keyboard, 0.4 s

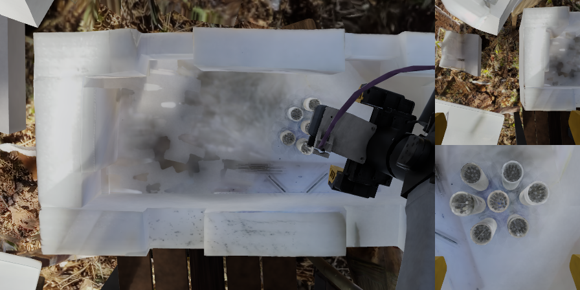R 161 792 -65, -34 93 12, 30 -2 96, 92. L -313 480 -167, -2 88 48, 100 1 1, 93. Camera 869, -3 99 -10, 100 3 0

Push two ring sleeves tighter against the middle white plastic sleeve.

R> s1
